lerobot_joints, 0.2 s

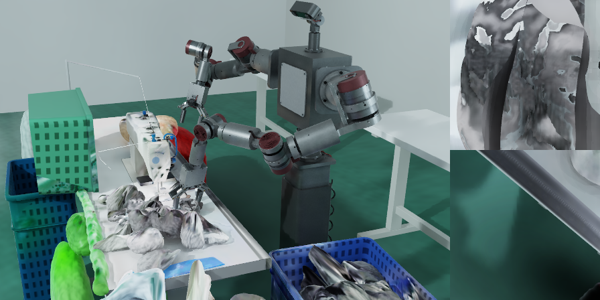R joints 135 -27 -88 -122 85 130 13, 306 -468 161, 27 0 -96, 63 -76 17, 82. L joints 22 97 -29 -42 -62 69 21, 470 33 19, 8 -36 -93, -98 -20 0, 82. Camera 939 1739 883, -32 -88 -34, -94 34 0
{"right_j1.pos": 135.2, "right_j2.pos": -26.7, "right_j3.pos": -88.0, "right_j4.pos": -122.2, "right_j5.pos": 85.3, "right_j6.pos": 130.0, "right_j7.pos": 12.9, "right_grip.pos": 99, "left_j1.pos": 21.7, "left_j2.pos": 97.0, "left_j3.pos": -28.6, "left_j4.pos": -42.5, "left_j5.pos": -62.5, "left_j6.pos": 68.9, "left_j7.pos": 21.0, "left_grip.pos": 99}

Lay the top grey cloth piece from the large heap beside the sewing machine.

{"right_j1.pos": 135.2, "right_j2.pos": -26.7, "right_j3.pos": -88.0, "right_j4.pos": -122.2, "right_j5.pos": 85.3, "right_j6.pos": 130.0, "right_j7.pos": 12.9, "right_grip.pos": 99, "left_j1.pos": 21.3, "left_j2.pos": 96.7, "left_j3.pos": -28.8, "left_j4.pos": -43.4, "left_j5.pos": -62.5, "left_j6.pos": 69.8, "left_j7.pos": 20.4, "left_grip.pos": 100}
